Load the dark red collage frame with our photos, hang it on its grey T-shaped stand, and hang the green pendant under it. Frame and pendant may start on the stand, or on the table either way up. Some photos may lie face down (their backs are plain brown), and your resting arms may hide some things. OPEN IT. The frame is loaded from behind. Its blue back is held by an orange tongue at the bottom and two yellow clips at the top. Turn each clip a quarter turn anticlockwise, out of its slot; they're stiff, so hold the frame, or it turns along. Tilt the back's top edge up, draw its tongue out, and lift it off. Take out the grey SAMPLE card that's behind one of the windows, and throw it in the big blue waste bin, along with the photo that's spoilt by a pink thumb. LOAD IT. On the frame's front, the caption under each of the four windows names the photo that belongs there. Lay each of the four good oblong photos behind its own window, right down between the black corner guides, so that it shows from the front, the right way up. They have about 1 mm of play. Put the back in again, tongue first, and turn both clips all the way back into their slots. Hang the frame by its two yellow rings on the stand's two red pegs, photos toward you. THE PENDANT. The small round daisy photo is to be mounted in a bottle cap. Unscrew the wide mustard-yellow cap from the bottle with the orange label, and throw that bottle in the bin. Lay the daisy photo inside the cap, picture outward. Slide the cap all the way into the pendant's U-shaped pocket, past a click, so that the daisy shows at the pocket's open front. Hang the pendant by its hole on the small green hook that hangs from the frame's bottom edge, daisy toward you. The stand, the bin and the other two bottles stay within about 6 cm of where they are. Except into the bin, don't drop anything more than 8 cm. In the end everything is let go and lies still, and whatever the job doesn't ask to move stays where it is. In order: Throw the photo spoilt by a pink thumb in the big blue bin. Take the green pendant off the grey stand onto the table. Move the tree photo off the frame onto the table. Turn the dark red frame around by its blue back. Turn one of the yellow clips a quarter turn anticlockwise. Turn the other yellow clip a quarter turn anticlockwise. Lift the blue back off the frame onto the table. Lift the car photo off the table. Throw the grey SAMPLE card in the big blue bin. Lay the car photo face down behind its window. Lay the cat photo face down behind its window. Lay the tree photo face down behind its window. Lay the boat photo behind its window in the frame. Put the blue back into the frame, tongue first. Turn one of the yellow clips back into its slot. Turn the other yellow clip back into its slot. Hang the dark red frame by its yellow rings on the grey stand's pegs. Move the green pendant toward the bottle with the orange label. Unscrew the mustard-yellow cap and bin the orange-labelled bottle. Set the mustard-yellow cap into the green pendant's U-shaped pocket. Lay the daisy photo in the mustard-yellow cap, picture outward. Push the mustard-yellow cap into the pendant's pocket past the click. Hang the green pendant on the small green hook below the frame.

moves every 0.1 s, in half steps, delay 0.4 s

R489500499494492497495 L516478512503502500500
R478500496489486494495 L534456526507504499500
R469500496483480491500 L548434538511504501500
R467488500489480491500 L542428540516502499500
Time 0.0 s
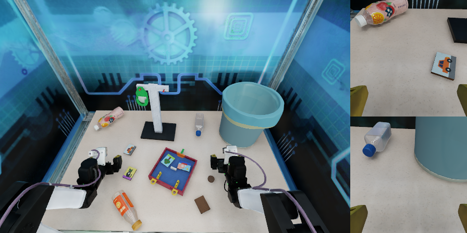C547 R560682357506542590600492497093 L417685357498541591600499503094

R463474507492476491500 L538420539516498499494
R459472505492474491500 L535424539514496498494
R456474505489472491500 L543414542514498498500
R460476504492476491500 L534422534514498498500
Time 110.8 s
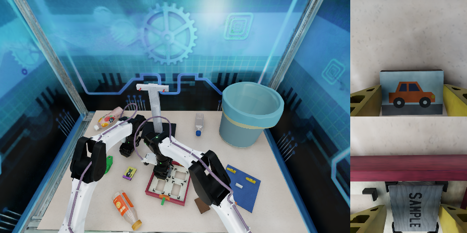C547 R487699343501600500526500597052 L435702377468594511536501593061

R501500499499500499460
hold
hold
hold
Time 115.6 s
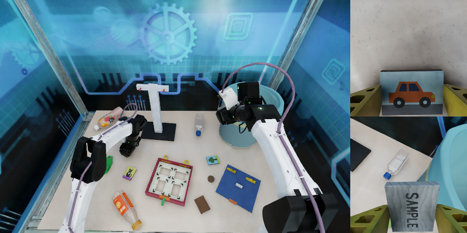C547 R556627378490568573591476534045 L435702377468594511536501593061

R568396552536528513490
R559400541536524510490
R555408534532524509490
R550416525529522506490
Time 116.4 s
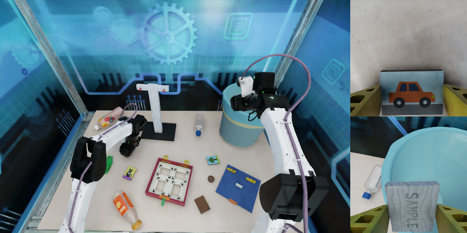C547 R572624390500563578598485513045 L435702377468594511536501593061

R531418504524514500490
R530414503526514498490
R531414504526514498490
R531418502523514498490
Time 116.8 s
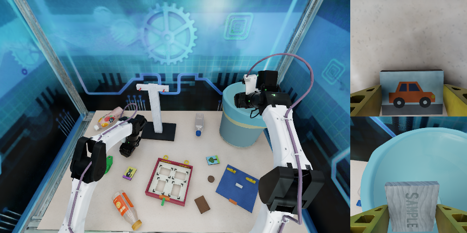C547 R578625395503563578599489506045 L435702377468594511536501593061

R527420500524512497490
R521420497523512496490
R519420494523510496490
R516418494523510496490
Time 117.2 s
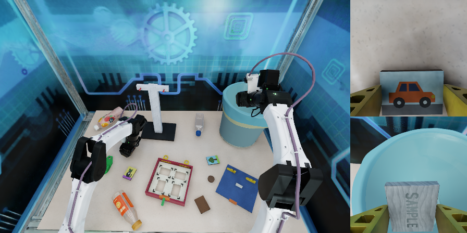C547 R580625396504562578599490503045 L435702377468594511536501593061

R514418495523508496490
R514418495524508494490
R513426494523508496490
R510438493519506497490
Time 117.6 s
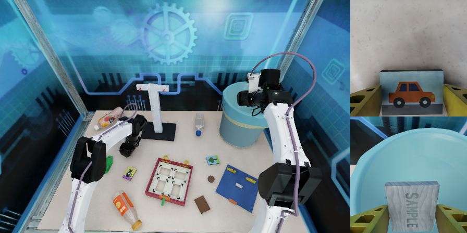C547 R581625396505562578600490502045 L435702377468594511536501593061

R506440495519504497490
R502446493516502497490
R499454493514500498490
R499470496507498499490
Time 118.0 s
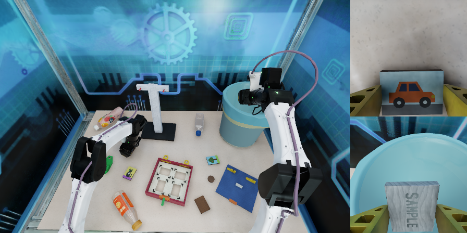C547 R582622397507560580599489499045 L435702377468594511536501593061

R497492500
R498510504
R498522504493498501490
R498524504493498501490
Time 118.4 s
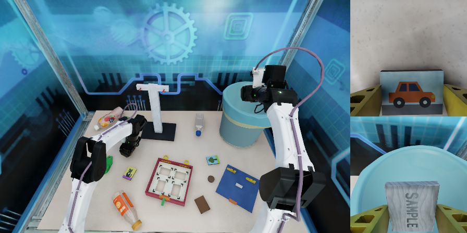C547 R583614396509553584599488496045 L435702377468594511536501593061

R498524504493498501490
R498522504493498501490
R500522503
R500522503
R500522503
R498520504
R497514503
R499506501
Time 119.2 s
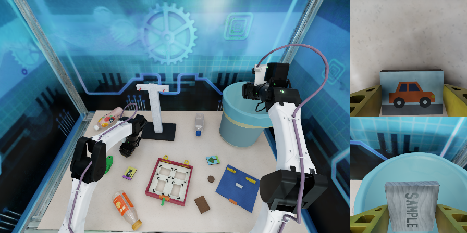C547 R583612396510552585599488496045 L435702377468594511536501593061

hold
R497496500
R497496500
R497496500
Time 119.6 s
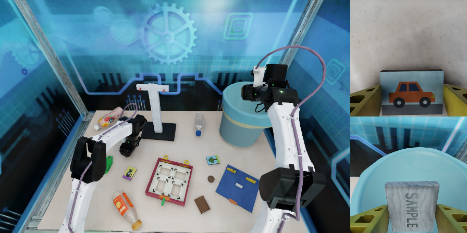C547 R584615396510555583599488496045 L435702377468594511536501593061

R497496500
R497496500
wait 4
R500496500503500500529
R500498500503500500529
R500498500501500499526
hold
hold
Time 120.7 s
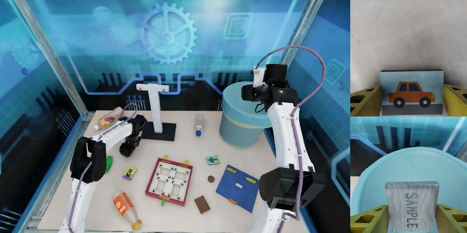C547 R583615396509555583599488497046 L435702377468594511536501593061

hold
hold
hold
hold
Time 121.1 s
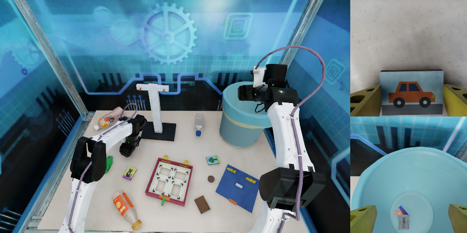C547 R583615396509555583599488497073 L435702377468594511536501593061

R499496499
R500494497
R500494497
R500494497
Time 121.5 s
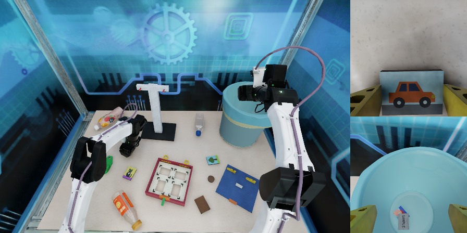C547 R583616396509555583599488497073 L435702377468594511536501593061

R500494497
R500494497
R500494497
R500494497
R500494497
R500494497
R500494497
R500496497
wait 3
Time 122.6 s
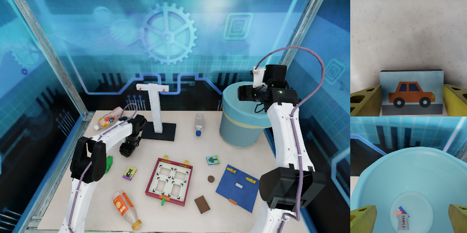C547 R583616396509554583599488497073 L435702377468594511536501593061

hold
R487486480500498503500 L501494501501500499490
R474470456500494506500 L501488501
R468460443501492507500 L503484503504500499490
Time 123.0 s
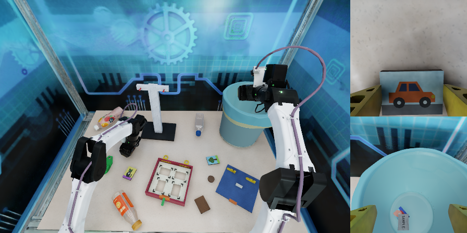C547 R583615396509554584599488497073 L435702377468594511536501593061

R445478445499484514500 L503474503
R422508455496476520500 L503464506506500497490
R405538470492470524500 L501456507506500497490
R396546483493468528500 L503438506507500496490
R396534489497466530500 L506420503507502493490
